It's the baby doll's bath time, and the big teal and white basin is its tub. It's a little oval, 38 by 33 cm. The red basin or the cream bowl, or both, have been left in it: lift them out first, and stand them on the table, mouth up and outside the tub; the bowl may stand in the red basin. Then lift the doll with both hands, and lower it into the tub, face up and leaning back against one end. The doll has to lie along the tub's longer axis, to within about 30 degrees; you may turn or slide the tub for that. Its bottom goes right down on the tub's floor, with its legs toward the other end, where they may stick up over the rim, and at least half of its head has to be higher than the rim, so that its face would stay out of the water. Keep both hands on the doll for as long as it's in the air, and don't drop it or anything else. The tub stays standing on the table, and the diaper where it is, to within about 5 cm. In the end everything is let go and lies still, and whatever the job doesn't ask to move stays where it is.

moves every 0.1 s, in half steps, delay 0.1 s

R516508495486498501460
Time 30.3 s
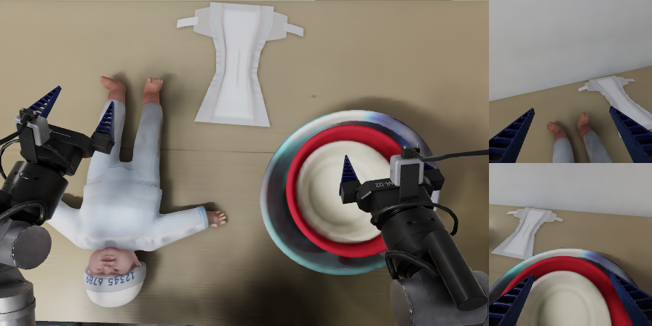C582 R559681284489557582599498515103e569678179 L426680310527524593596500472104e411669179

R529516492472496504460
R542514495468496505460e579468562
R542516493468496505470e587460555
R546518492468496503483
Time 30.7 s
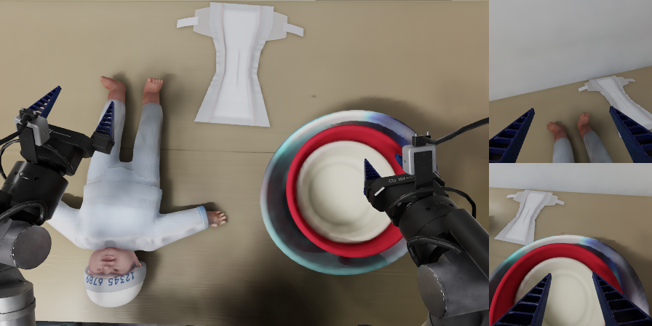C582 R566686281483573566598506519046e580673189 L426680310527524593596500472104e411669179

R540518493466496505494
R540516493466496505500e560450547
R540516493466496505500e565444539
R543520490466496503500
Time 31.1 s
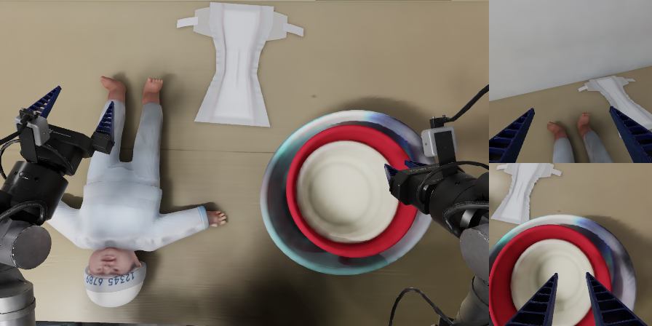C582 R572689279479585548597513520040e590665198 L426680310527524593596500472104e411669179

R539518489466494505500
R537518489466494505500e551434534
R539520491466496505500
R524514494480498502500
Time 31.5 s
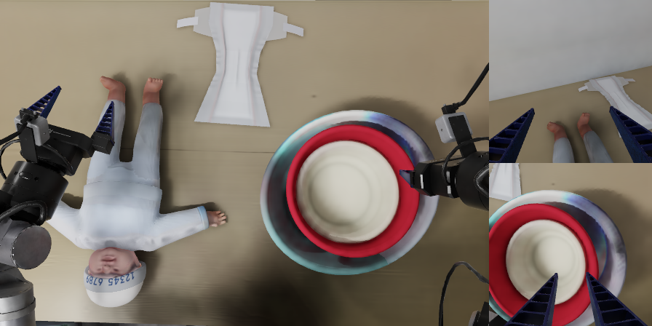C582 R581693276473594522595522520040e600652206 L426680310527524593596500472104e411669179

R520510494482498501500e520460520
R521510492478496504500e520450526
R530510494480498502500
R514508497488500501500
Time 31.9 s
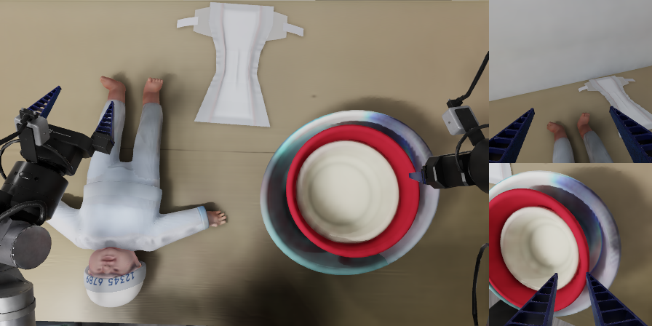C582 R585695275472595510595526519040e603644210 L426680310527524593596500472104e411669179

R510504497490500501500
R512504497488498501500e509464515
R512506497488498503500e513458515
R518506497490500501500
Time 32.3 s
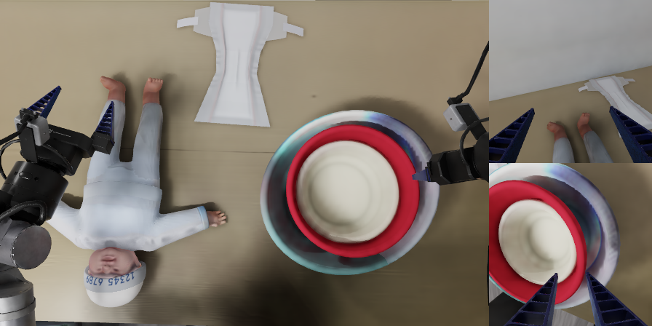C582 R587696274470595502594529517040e603639214 L426680310527524593596500472104e411669179

R514506497490500501500
R512504497490498501500
R506504498492498501500
Re506480504
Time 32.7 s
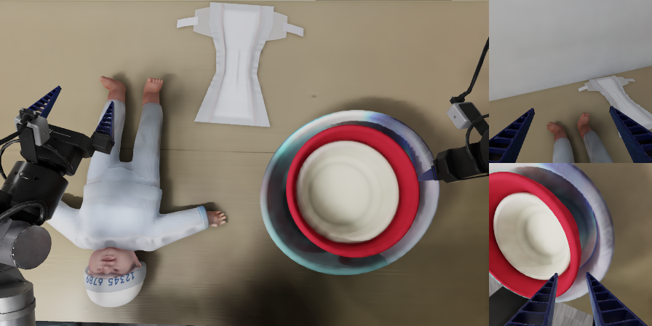C582 R589697274469595495594531516040e602635218 L426680310527524593596500472104e411669179

Re512484497
R508500499
hold
hold
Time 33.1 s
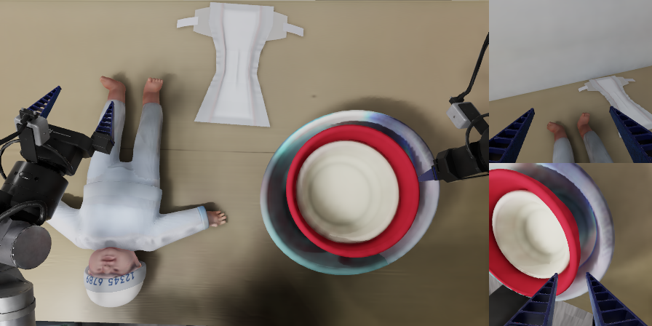C582 R590698273469595494594531516040e603632218 L426680310527524593596500472104e411669179

hold
hold
R494526500
R488550501502502498500
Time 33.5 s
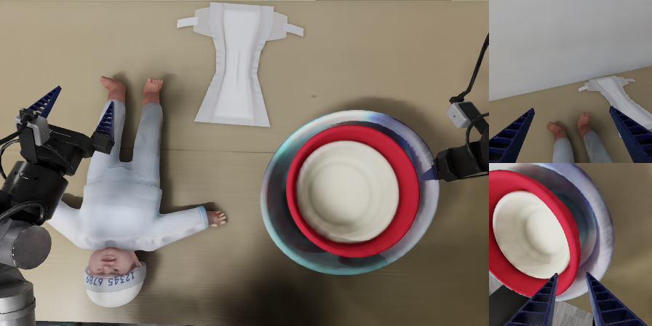C582 R589698274469595494594531516040e603633218 L426680310527524593596500472104e411669179

R483568493
R483568493
R483566491e494516496
R485562491e494514498
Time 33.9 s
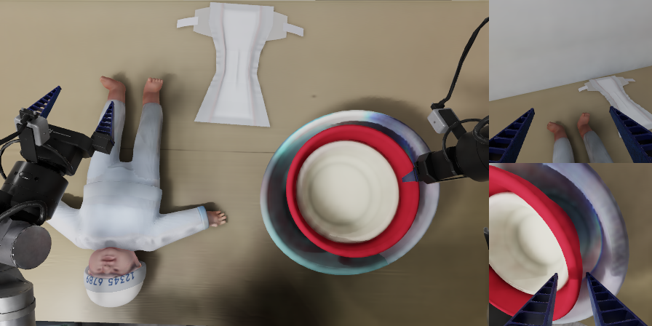C582 R586710274469595496594531516040e601638218 L426680310527524593596500472104e411669179

R495536492498500498460
R498512494498500500460
R498502498500500502476
R498502498500498502477
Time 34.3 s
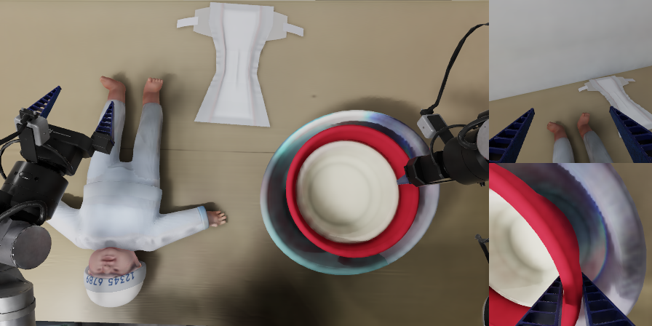C582 R585716273470595495594530516024e600639217 L426680310527524593596500472104e411669179

R498502498500498500477
R498500496498500500477
R496478494499502508490
R495456492497504514490
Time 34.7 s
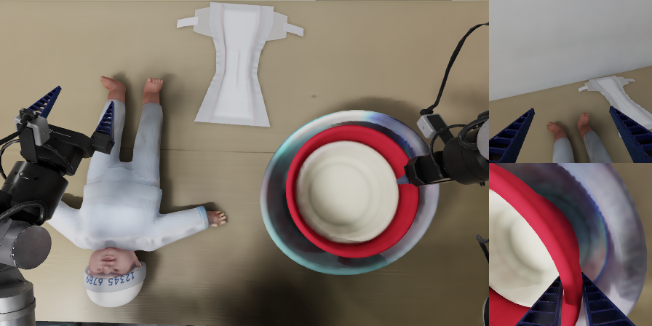C582 R584716273469595495594531516024e601639217 L426680310527524593596500472104e411669179

R496426494498508522490
R496408496498510526490
R502400500502514520474
R498394500503518518473e544456474
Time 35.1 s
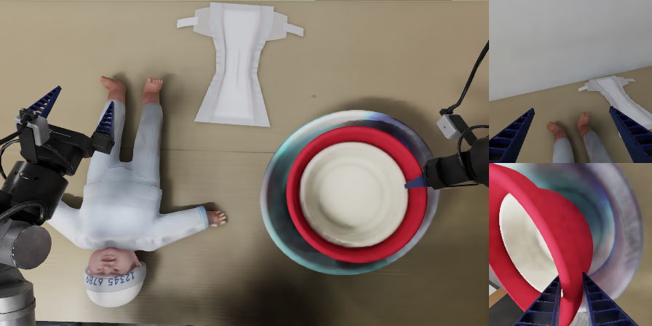C582 R584700270454589494589546507029e606634214 L426680310527524593596500472104e411669179

R500396498505518512471e548452468
R507404493502518504470
R504422496502514504470
R500430502504510504490
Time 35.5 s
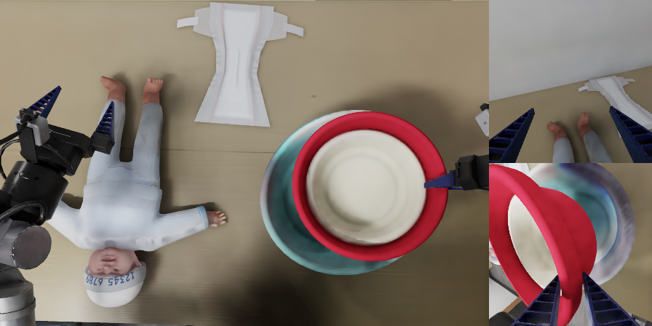C582 R585682268450586502586550495030e613626209 L426680310527524593596500472104e411669179

R498460502502506502490e515470489
R496480504e509478493
R496492506
R495490506
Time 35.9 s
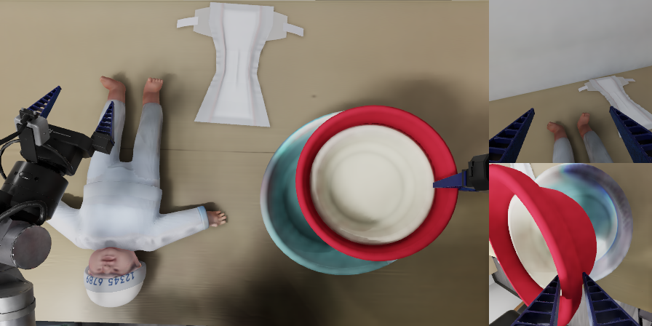C582 R586678267450587502586550492030e615623207 L426680310527524593596500472104e411669179

R495488508
R495488508
R496490506
R498494504
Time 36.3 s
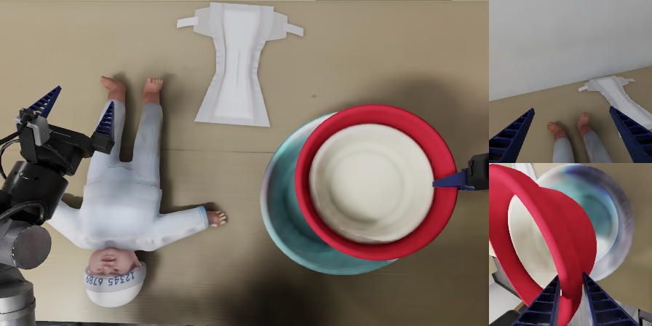C582 R585677268450586503586551493030e615623207 L426680310527524593596500472104e411669179

R498496502
hold
hold
hold
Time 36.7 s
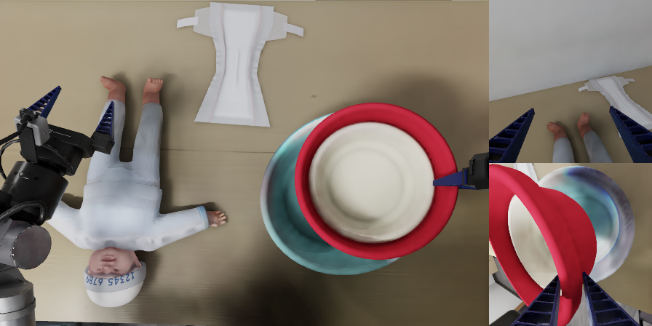C582 R585677268449586504586551493030e616622207 L426680310527524593596500472104e411669179

hold
R510482503500506500490
R519464507500512500490
R529454512502518500490
R535456513500522500490e515460485
R543472515500528500490e516462479
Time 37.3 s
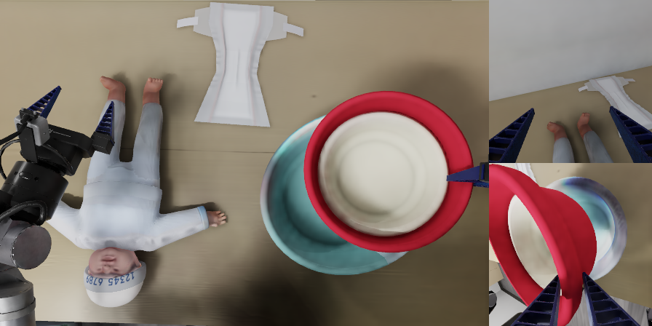C582 R589670270450586509585551485030e617619206 L426680310527524593596500472104e411669179

R547488516500534500490
R549504512498534500490
R547504514498534500490
R544502519500534500490
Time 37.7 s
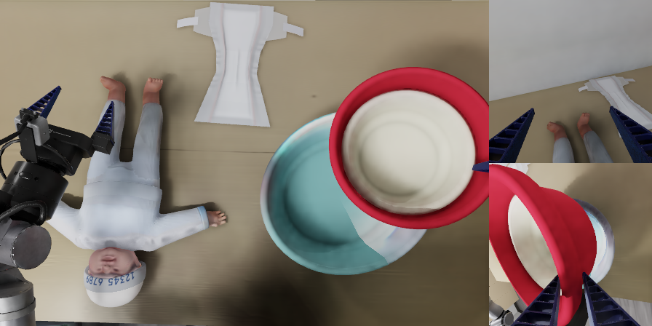C582 R598667273453586520579551466030e620614201 L426680310527524593596500472104e411669179

R542502519500534500490
R540504519500534500490
R540502521500534500490
R538500521500534500490
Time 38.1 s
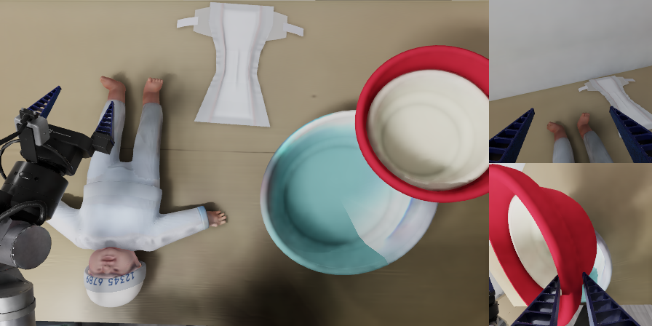C582 R607667278459586531567551447030e621612198 L426680310527524593596500472104e411669179

R538500523500534498490
R536502525500534498490
R536502527500534498490
R536504527500532498490
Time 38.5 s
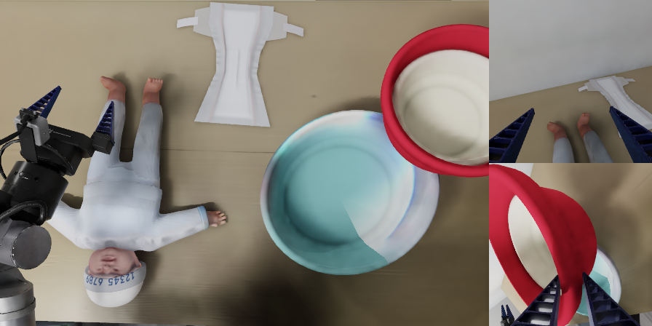C582 R613666283468586540551552431031e622611196 L426680310527524593596500472104e411669179

R536504527500532498490
R535500531502534498490
R533498537502534498490
R531500538502532498490
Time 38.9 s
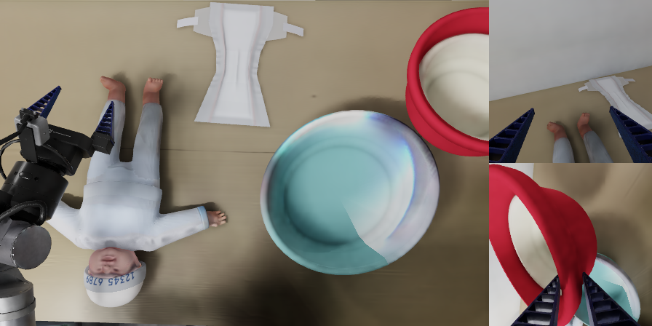C582 R620667289480586547530551419031e622611196 L426680310527524593596500472104e411669179

R529504540502534498490
R529518540502534496490
R525530538502530496490
R516546529502524498490
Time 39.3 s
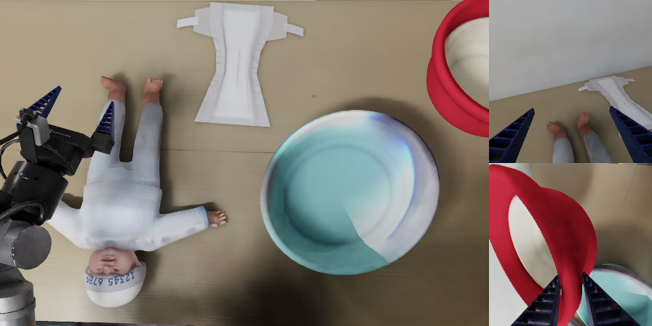C582 R625671297492586550510550414031e621613199 L426680310527524593596500472104e411669179

R514556523502518498490
R509566511502512496490
R506572502500510496490
R504572500500506496490
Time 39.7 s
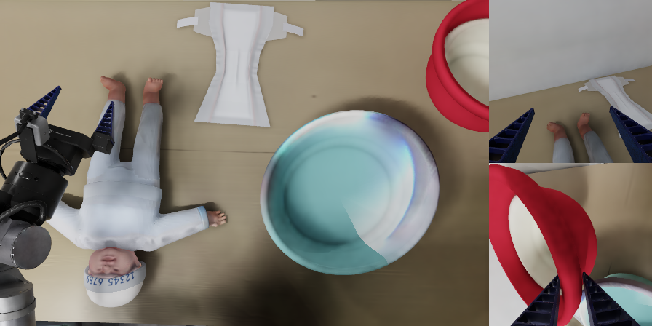C582 R625684299497586551501551414031e620618200 L426680310527524593596500472104e411669179

R502570502502504498490
R504570502502506498490
R508572501500506496490e488544503
R506564502500506496490e486542503
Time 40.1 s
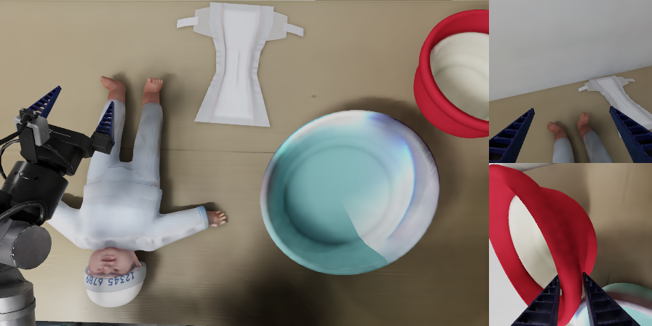C582 R624697299499586551498551414031e619624200 L426680310527524593596500472104e411669179

R504552504502506498490
R508536505
R510530501
R509528493
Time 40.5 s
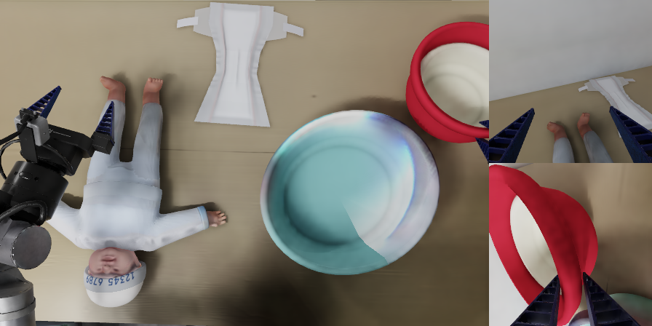C582 R623708300500586551495551414031e617631201 L426680310527524593596500472104e411669179

R509528489
R507532483
R505530484
R505526486
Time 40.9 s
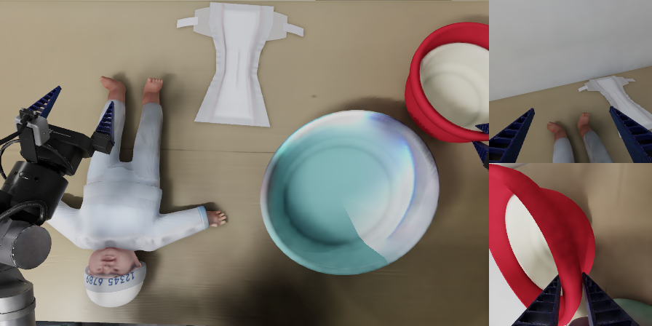C582 R623711299500585552495552415029e616633200 L426680310527524593596500472104e411669179

R505520490
R507518489
R507520487
R507522485
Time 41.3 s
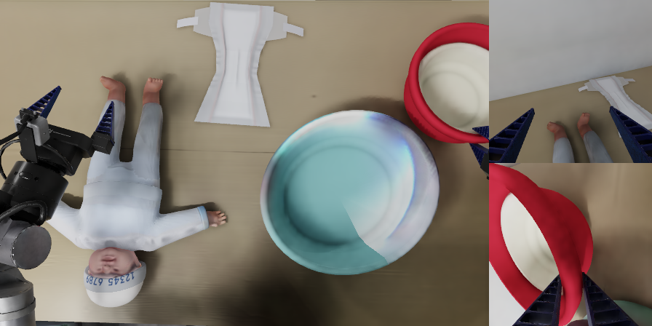C582 R623713298500585552495552415028e616634199 L426680310527524593596500472104e411669179

R505522486496498496490
R505520488496498496490
R507516489
R505510494
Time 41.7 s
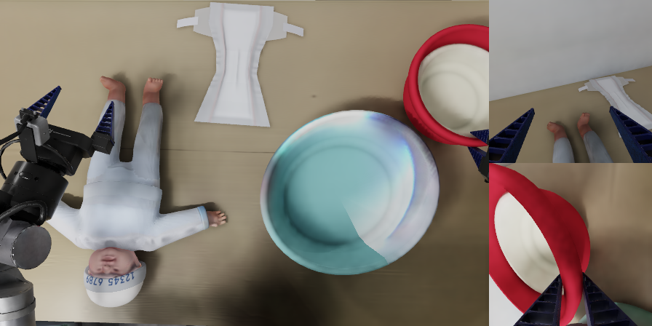C582 R623715297500586551495551414027e616634199 L426680310527524593596500472104e411669179

R505510494
R505510494
R505510494
R506508496
R504506496
R502504496
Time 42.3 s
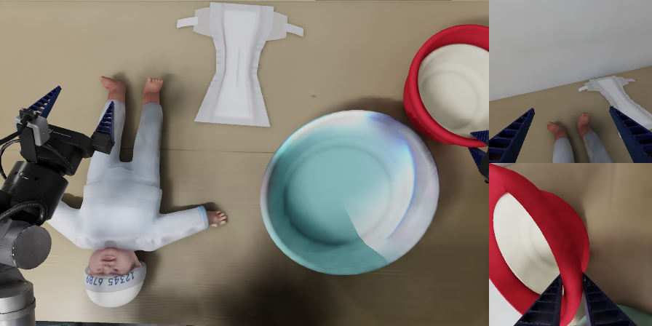C582 R624716296501586551496551414026e616635199 L426680310527524593596500472104e411669179

R502502496
R500502496
hold
hold
hold
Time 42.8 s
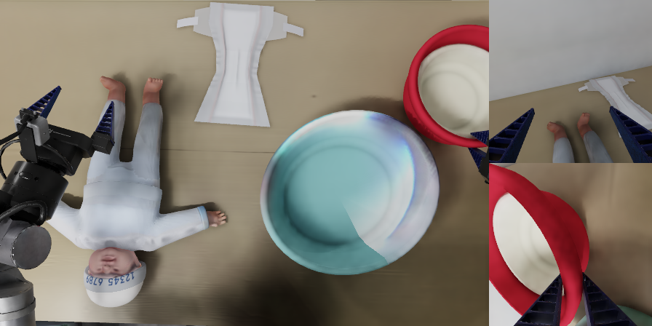C582 R624716296501586551497551414026e616634199 L426680310527524593596500472104e411669179

hold
R502502498500500500527
R502502500500500500527
R500500500500500500521
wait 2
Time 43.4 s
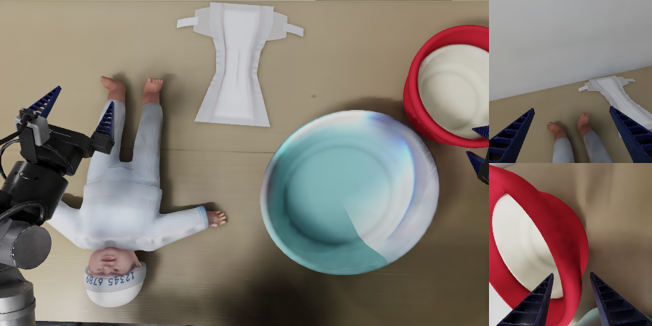C582 R624716296501586551497551414051e617634198 L426680310527524593596500472104e411669179

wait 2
R501476486
R500452472
R491440459498496498500
R480440447496492498500
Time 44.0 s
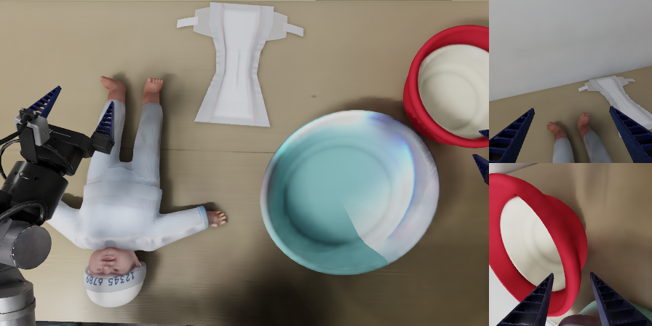C582 R624709292501586551497551414051e620629194 L426680310527524593596500472104e411669179

R467458444494486498500
R459480445492480499500
R455492443490478497500
R457490443490478497500
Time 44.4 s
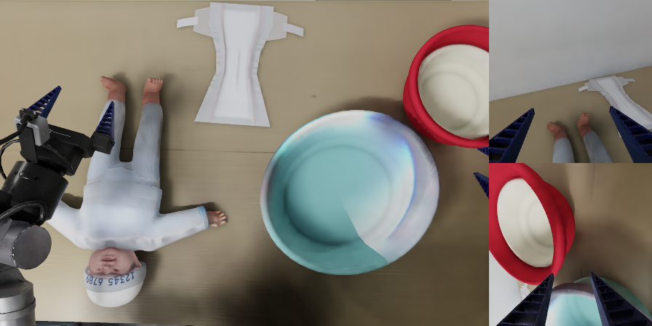C582 R618702281498589546507546412051e624619186 L426680310527524593596500472104e411669179

R453492444490478497500
R455496445490478497500e505478482
R453500444490478497500e503482484
R455500445490480497500
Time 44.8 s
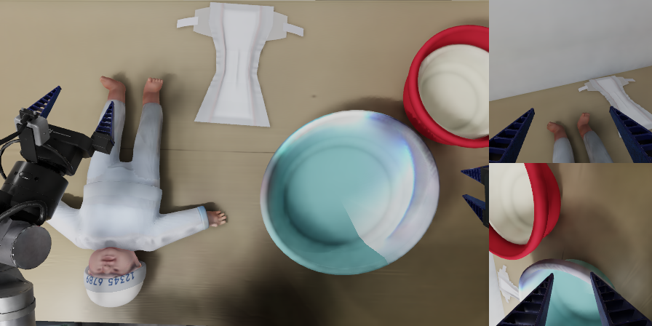C582 R608700268493592538524539411051e626612182 L426680310527524593596500472104e411669179

R455500443490480497500
R453502444490480499500
R453504444492480499500
R455504445492480497500
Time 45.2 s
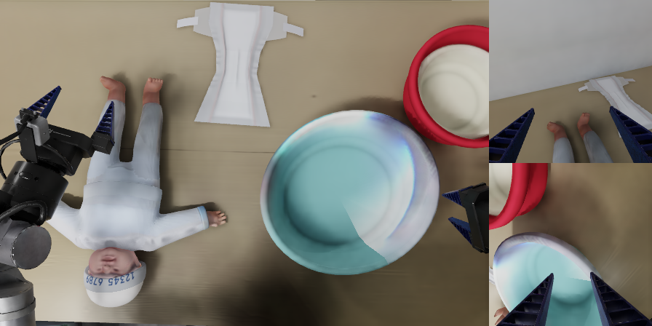C582 R600701258490595531535533412051e626607180 L426680310527524593596500472104e411669179

R455506443490480497500
R457508445492482499500
R475506466494490498500
R477504470494490498500
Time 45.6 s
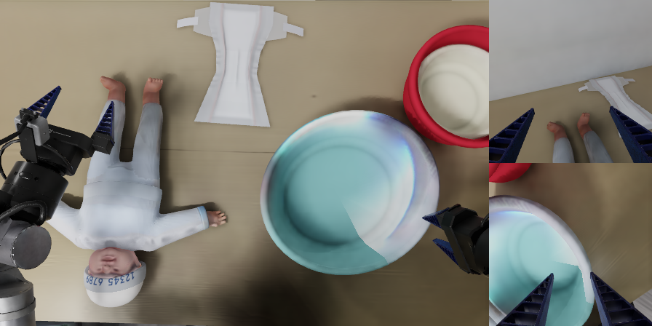C582 R591702248488596524547527416051e626602180 L426680310527524593596500472104e411669179

R474504470496488498500
R475504468496490498500
R484504475496494498500
R486504481496494498500
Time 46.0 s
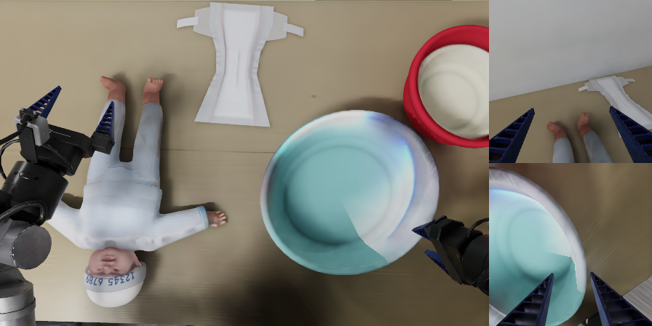C582 R587702242488597520552524418051e626601180 L426680310527524593596500472104e411669179

R487502483498494500500
R487500487498494500500
R491502487
R489502491500496500500
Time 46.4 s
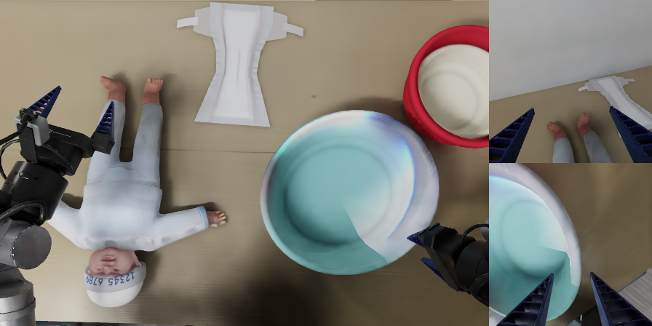C582 R585703239488598518555522420051e626601180 L426680310527524593596500472104e411669179

R491502491
R493502489498496500500
R493502487
R493500493
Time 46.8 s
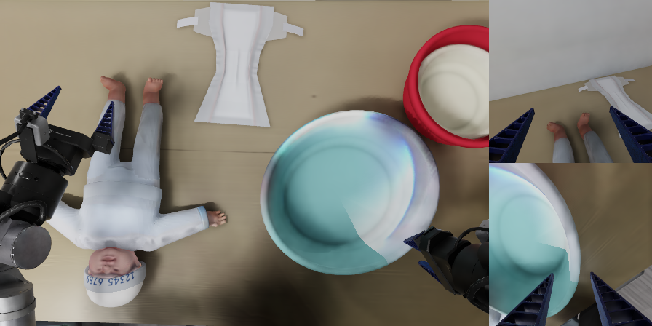C582 R583703237487598517557521421051e626601179 L426680310527524593596500472104e411669179

R498500496e502510498
Re502512498
hold
hold
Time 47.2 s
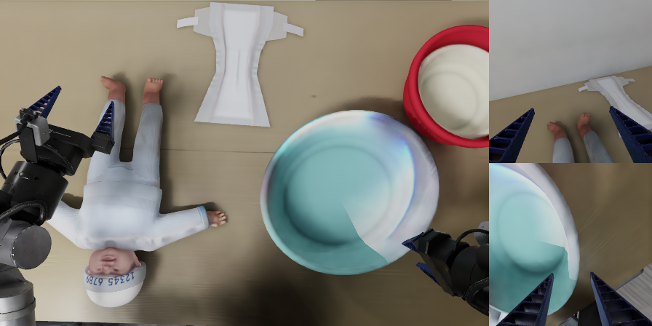C582 R583703236487598517557521421051e626603179 L426680310527524593596500472104e411669179

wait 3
R496524502500498498500
R494548504
R491558507
R493560509498500500500
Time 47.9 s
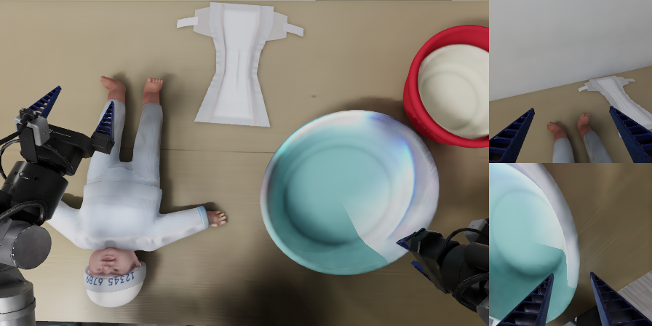C582 R582709237488598517559521422051e626612179 L426680310527524593596500472104e411669179

R493558509
R493554511
R498532506500500500460
R500510500500500500460
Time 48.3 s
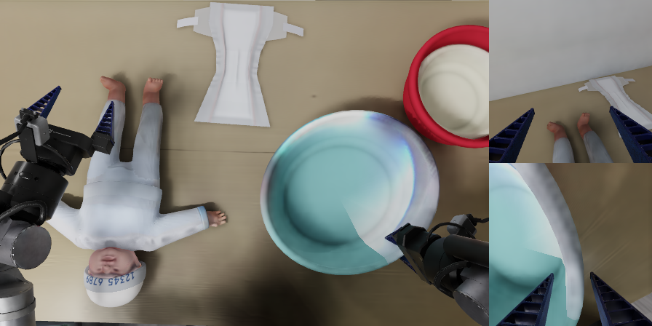C582 R580721238488598516559520422037e625624180 L426680310527524593596500472104e411669179

R502500502500500500463
R500500502500502500479
R500500502500502500479
R500500502500500500479
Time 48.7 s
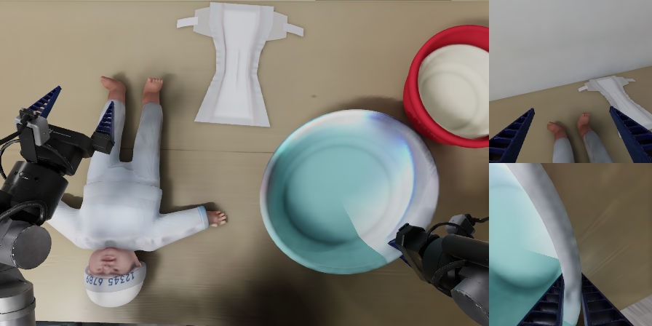C582 R580721238488598516559520422022e624625180 L426680310527524593596500472104e411669179

R513498511500484500490
R524500520500468500490
R528500524500464500490
R524502522498464502490
